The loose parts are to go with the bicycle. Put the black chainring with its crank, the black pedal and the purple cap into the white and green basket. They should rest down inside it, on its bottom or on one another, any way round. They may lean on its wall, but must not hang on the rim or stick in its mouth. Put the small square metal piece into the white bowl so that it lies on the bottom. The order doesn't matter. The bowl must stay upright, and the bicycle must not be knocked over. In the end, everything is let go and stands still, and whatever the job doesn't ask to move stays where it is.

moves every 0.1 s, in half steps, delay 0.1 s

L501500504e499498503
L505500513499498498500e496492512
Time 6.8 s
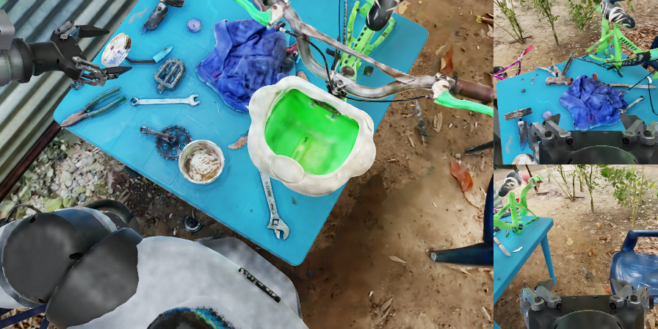C576 R623684217522559578596501472090e534654109 L439687354567560544553502415090e364651238

L510502526497494499500e491484525
L514508535497492499500e487474538
L521514541496492500500e485468547
L521522547491490499500e485464560
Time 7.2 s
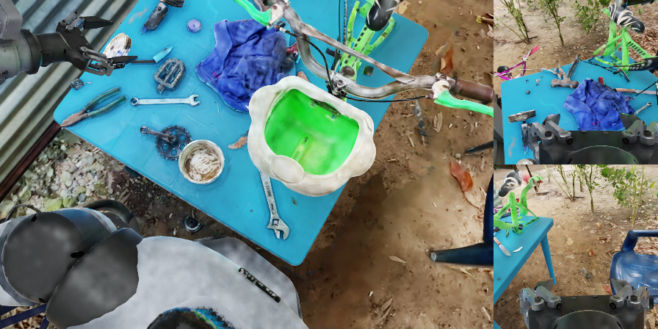C576 R623684217522559578596501472090e534654109 L443687361565560547558500419090e362647244

L523532551489486500500e487462570
L521546552486484503500e491460575
L522560545483484507500e494458582
L520570539482482509500e500460586
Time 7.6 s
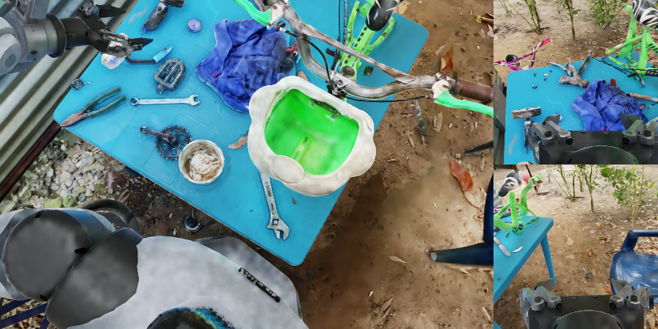C576 R623684217522559578596501472090e534654109 L448695372559564549567495426090e360639259

L515584531479482513500e505464588
L512594519476482516500e512468590
L506602509477482518500e517474590
L500604496477486522500e521480584
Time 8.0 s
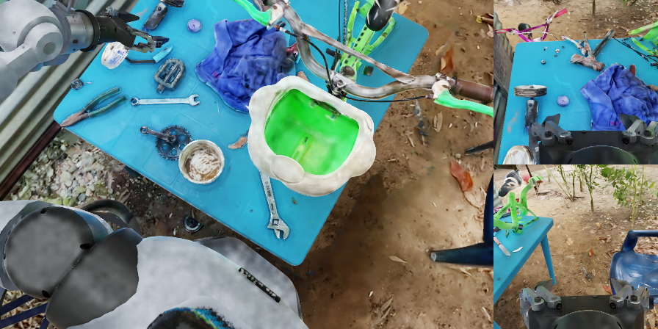C576 R623684217522559578596501472090e534654109 L450712377545577546578492438090e362633277

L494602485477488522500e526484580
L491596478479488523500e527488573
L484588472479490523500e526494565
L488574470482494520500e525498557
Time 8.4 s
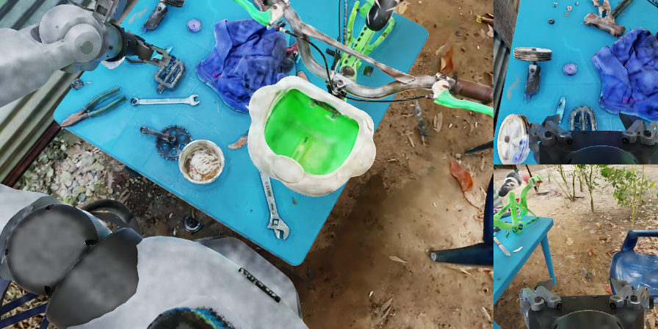C576 R623684217522559578596501472090e534654109 L449730373527589536584496446090e367630292

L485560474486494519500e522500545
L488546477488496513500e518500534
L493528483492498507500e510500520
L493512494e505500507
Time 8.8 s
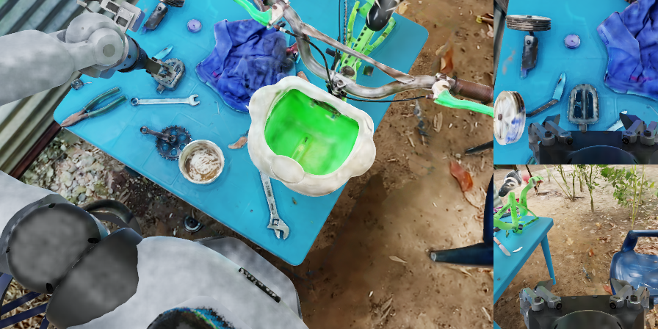C576 R623684217522559578596501472090e534654109 L447739369518594530586500449090e371630299

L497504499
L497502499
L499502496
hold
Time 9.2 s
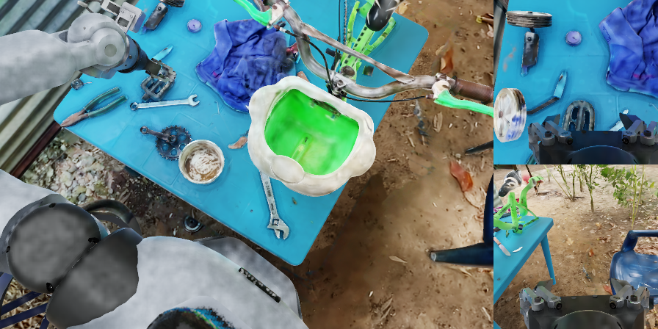C576 R623684217522559578596501472090e534654109 L447739369517594530586500449090e371630299

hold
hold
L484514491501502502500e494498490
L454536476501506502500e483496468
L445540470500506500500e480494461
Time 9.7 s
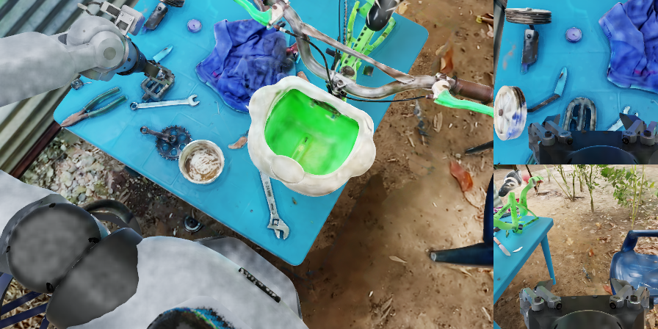C576 R623684217522559578596501472090e534654109 L443742367517594530585501447090e370630298

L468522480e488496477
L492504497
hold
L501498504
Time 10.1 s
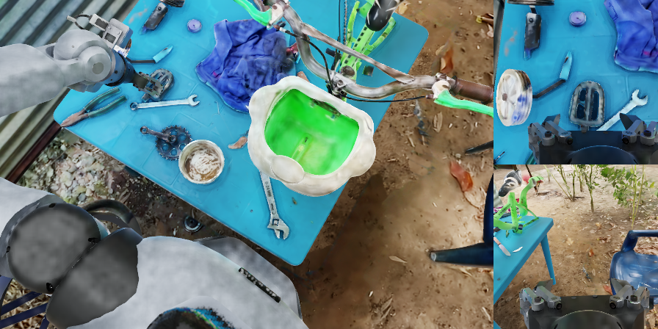C576 R623684217522559578596501472090e534654109 L439745364518594529584501446090e370629297

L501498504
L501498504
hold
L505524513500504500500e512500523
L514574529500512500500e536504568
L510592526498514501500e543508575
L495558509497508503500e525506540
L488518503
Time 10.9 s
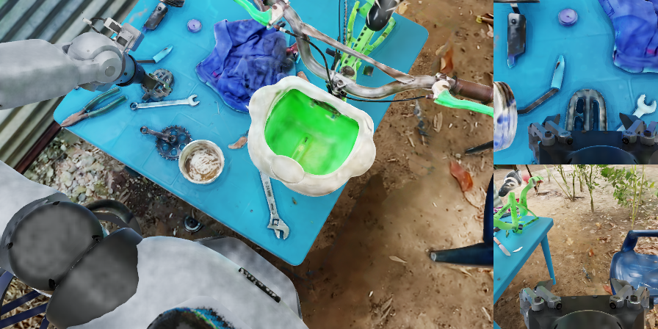C576 R623684217522559578596501472090e534654109 L441758369520594528580500440090e374630305

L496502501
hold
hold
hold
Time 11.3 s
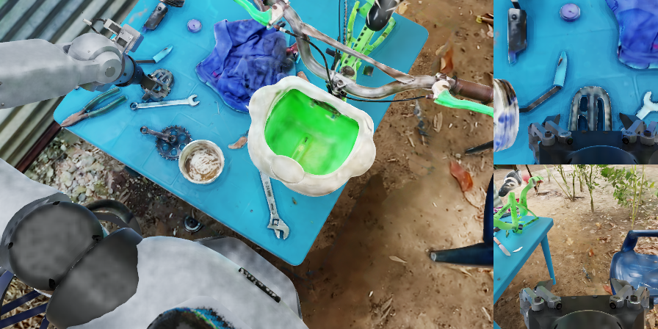C576 R623684217522559578596501472090e534654109 L441758369520594528580501440090e374630305

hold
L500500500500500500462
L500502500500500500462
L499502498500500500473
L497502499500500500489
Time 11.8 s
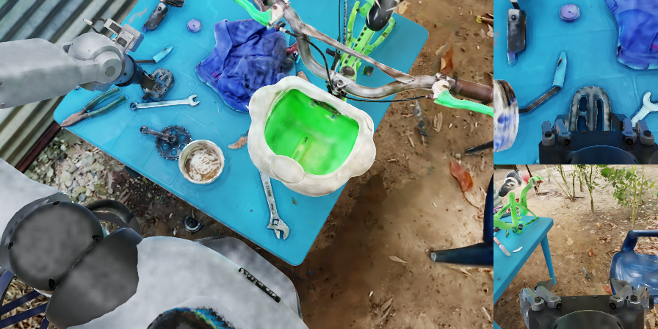C576 R623684217522559578596501472090e534654109 L441758369520594527580500440064e374630305

L497500499500500500489
L499500498500500500489
L509488496500498496490e494498491
L537452485499498481490e479492465
L576394474497498460490e460488432
L608334463497498443490e449488400
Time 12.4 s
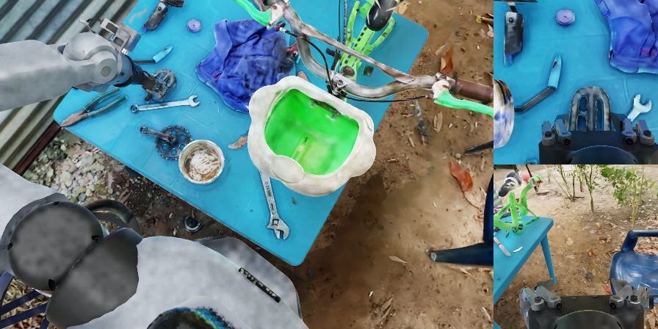C576 R623684217522559578596501472090e534654109 L447749366532591526580488441064e370629296

L620284450501502433490e447494373
L621248430506510429490e452502353
L608230409511514431490e464514342
L591234390516518438490e480522342
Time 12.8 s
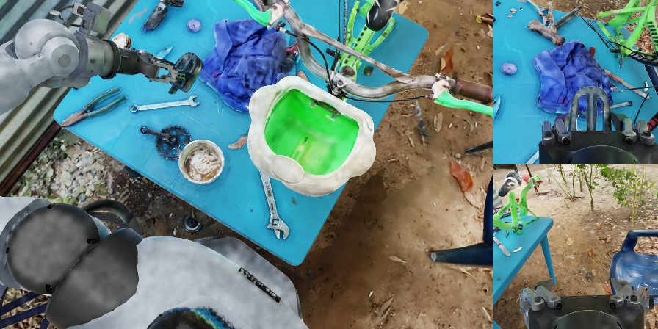C576 R623684217522559578596501472090e534654109 L470702352573564524562453437064e362629270

L572262374517520446490e494528351
L551306376517520457490e505532373
L535360395514516471490e511528403
L522418433509510484490e509518442
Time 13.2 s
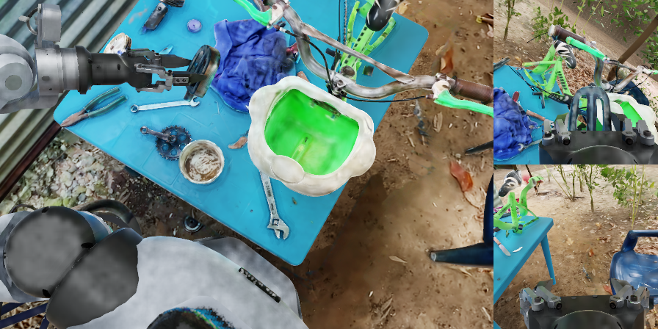C576 R623684217522559578596501472090e534654109 L481663329592536519537444426064e360634246

L511466470506506493490e504508479
L503490492
L502496499
L502496499
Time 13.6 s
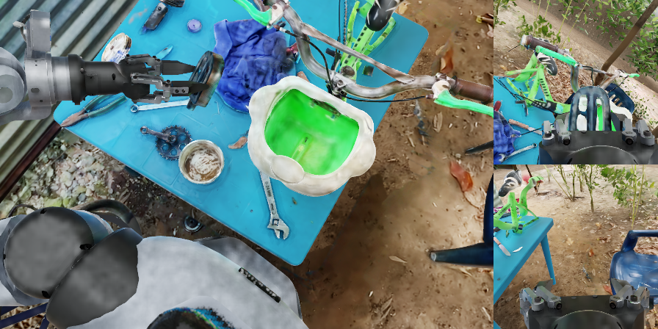C576 R623684217522559578596501472090e534654109 L483660325593533517534445424064e361635241

L501496497
L501494497
L502496499
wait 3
L504498499e500502504
L514494497504508499490e497506520
L529488491509516496490e493512546
L541484490514524497490e493516568
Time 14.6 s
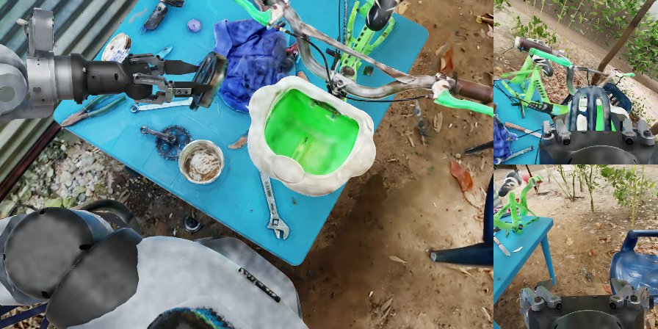C576 R623684217522559578596501472090e534654109 L486658324594531513528447420064e361637246

L552482484518530497490e495518588
L561478475523536497490e500520606
L568478466525542497490e508516622
L572476458529548497490e519508637
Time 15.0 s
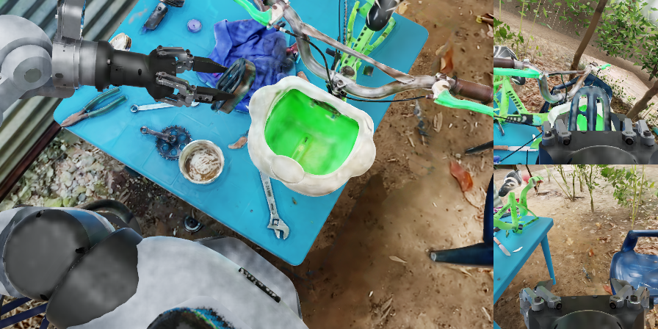C576 R623684217522559578596501472090e534654109 L498654319596529492504461408064e362639267

L571482452533552502490e532500644
L568486444536554505490e545488650
L564492440541556505490e559472647
L558502440542558509490e572458641
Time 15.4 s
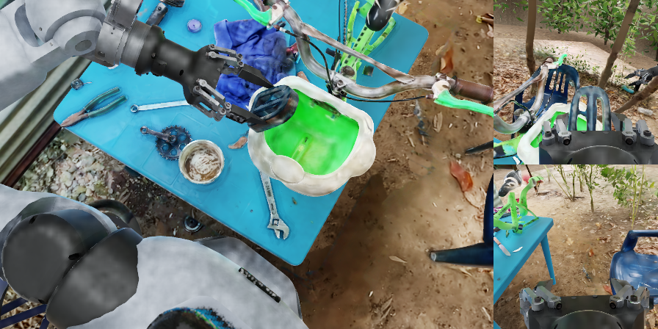C576 R623684217522559578596501472090e534654109 L512651308586537464467486407064e370637296

L550510443544558513490e586442633
L540518449547558515490e595428619
L531522459551556518490e603416601
L522528474551550520490e606406580
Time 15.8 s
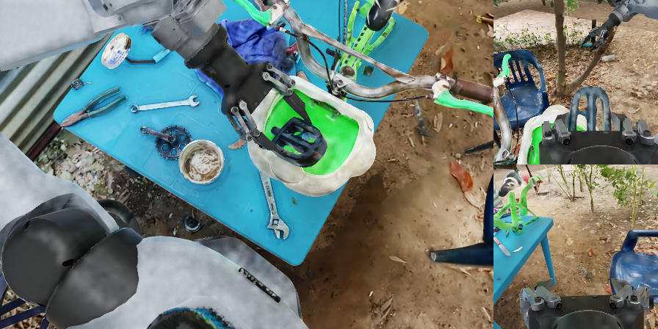C576 R623684217522559578596501472090e534654109 L521654298560561449430509429064e389623320

L516528487552546522490e606402561
L511528500551542525490e606400544
L509520511548538524490e603402525
L506516521546532523490e593408510
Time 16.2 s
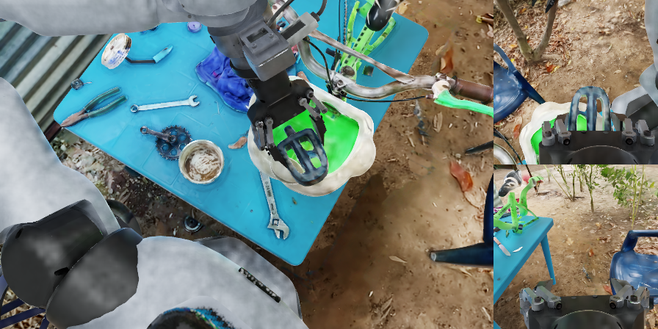C576 R623684217522559578596501472090e534654109 L523659297532586461410516460064e409604330

L505510528543526521490e584418499
L503504529538522519490e572430492
L504500526530516516490e558444488
L505498522522510511490e540458488
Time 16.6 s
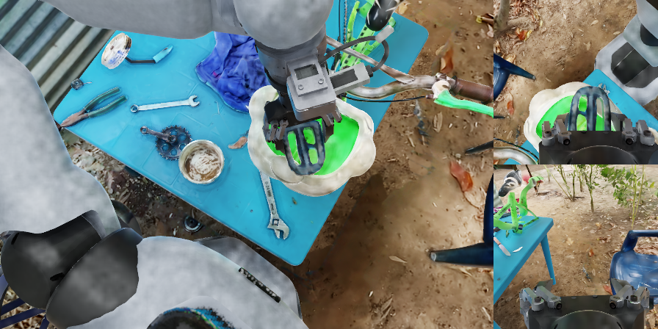C576 R623684217522559578596501472090e534654109 L524660302514597483403511480064e423590330

L503498514513506506490e523476493
L501498508505502502490e509490496
L501500504
L501500504
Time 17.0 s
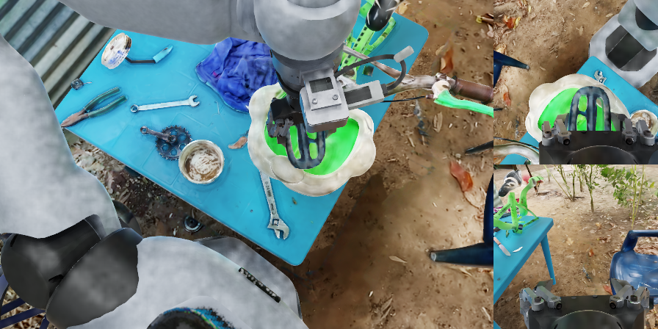C576 R623684217522559578596501472090e534654109 L524659304511599488402509484064e428586329

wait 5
L515498516e514500503
L543500543e539502510
L548502550e544504513
L526502528e525504507
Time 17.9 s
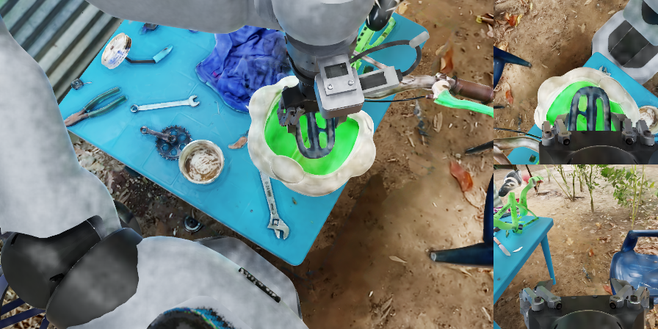C576 R623684217522559578596501472090e534654109 L531659310512599488402510484064e431586330

L507500508
hold
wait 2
L503526503e506506504
L508588510501498502490e514520514
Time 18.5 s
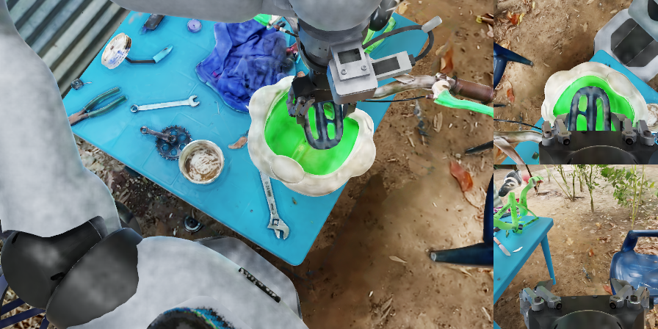C576 R623684217522559578596501472090e534654109 L532660312512599488402510483064e435588331

L505656507e523538525
L489690494e527548530
L477676481e523548525
L477620479497502503490e516534517
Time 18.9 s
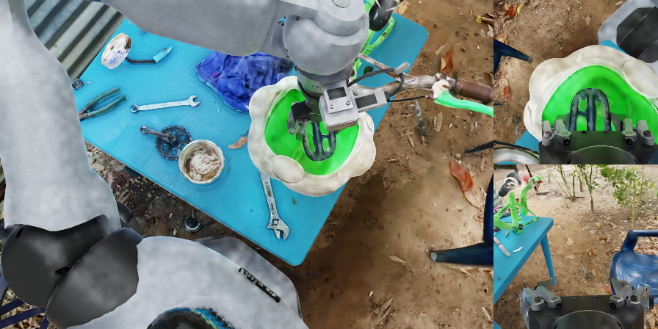C576 R623684217522559578596501472090e534654109 L533693313512599489402510482064e438593335

L483552485e505514507
L494512496
L497502497
L497502497
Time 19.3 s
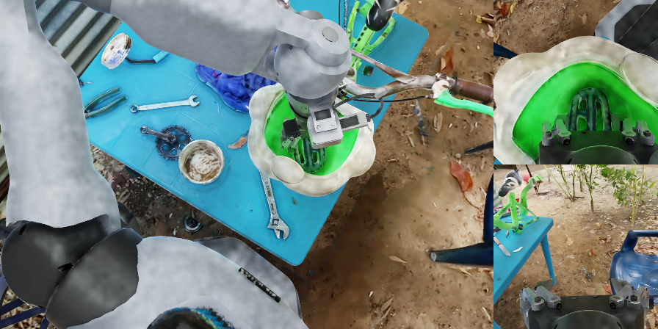C576 R623684217522559578596501472090e534654109 L532699311512599488402509483064e440597336

L497502497
L497502497
L497502497
L497502497
L497502497
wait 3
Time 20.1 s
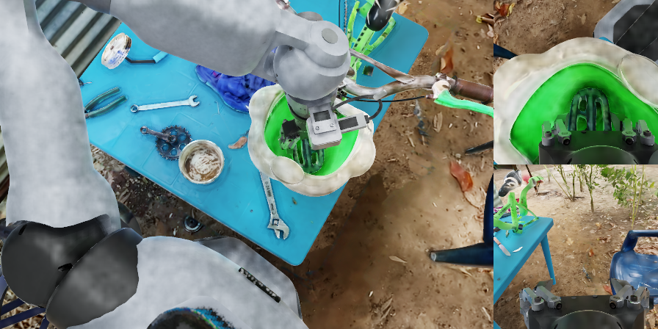C576 R623684217522559578596501472090e534654109 L531699311511599488402509483064e440597336

L500500500500500500514
L500498500500500500510
L501498502500500500507
hold
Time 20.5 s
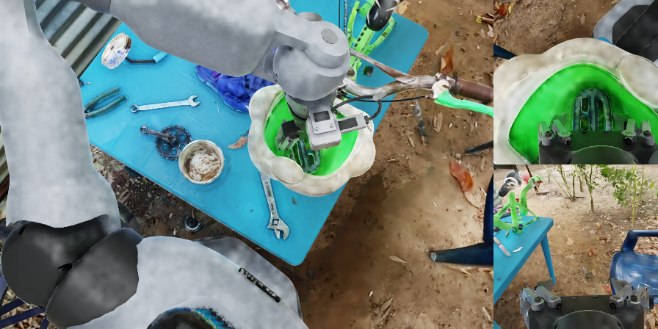C576 R623684217522559578596501472090e534654109 L531699311511599488402509483073e440596336

hold
hold
L504480505e497494497
L508432510e489480489
L513374512501498497500e479464480
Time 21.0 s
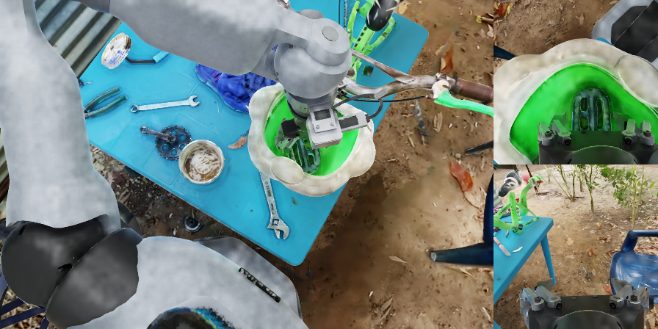C576 R623684217522559578596501472090e534654109 L531695311509599487402507484073e438594335

L515342509e472458474
L508348503e475460476
L504394499e484474483
L503452501e493488492
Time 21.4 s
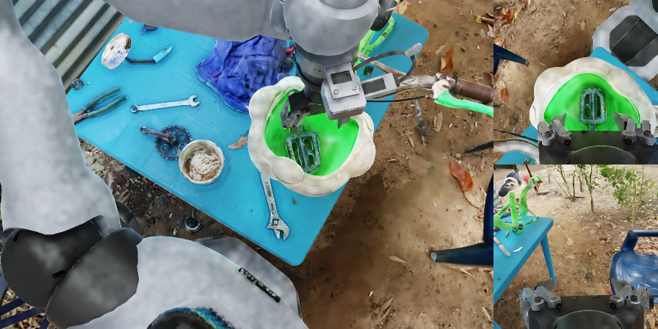C576 R623684217522559578596501472090e534654109 L532667311511599488402509483073e435588332

L501488502
hold
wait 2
L498498501497502499500e494504502
L491494506494502496500e478516505
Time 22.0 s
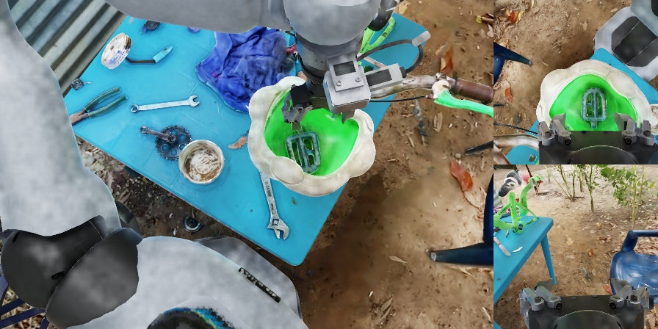C576 R623684217522559578596501472090e534654109 L531665311512599487402509483073e432589331

L484490513489504489500e451532507
L473486519483506483500e428548508
L462482524478506479500e408564502
L451482528479506474500e394578493
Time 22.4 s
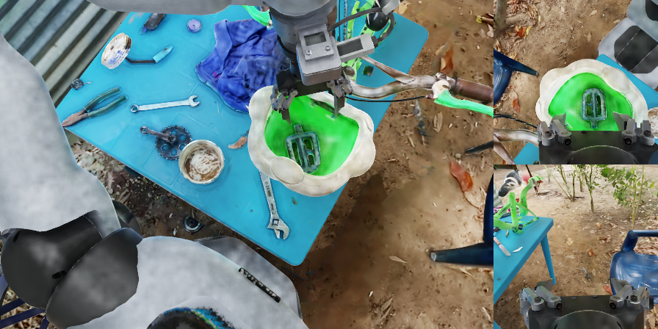C576 R623684217522559578596501472090e534654109 L526663316522595476403518485073e419597331

L441482535479504470500e385588482
L431484537482504466500e381596466
L423488540486502465500e380600449
L416494538488500464500e387600433
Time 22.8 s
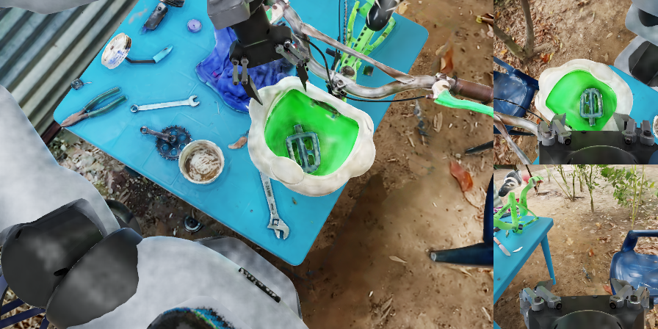C576 R623684217522559578596501472090e534654109 L513659324542583464409539485073e396616324

L411498536492498464500e395598417
L409504530497496465500e406592406
L411508525502496467500e419582401
L415512519504494473500e436570401
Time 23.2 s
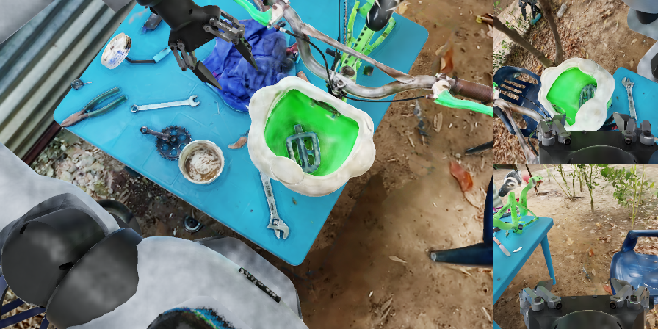C576 R623684217522559578596501472090e534654109 L494660331562569463422560482073e377634307

L427512512504492477500e450560408
L439512509505492481500e463546420
L452510504506494487500e475532439
L472506500503498492500e488518464
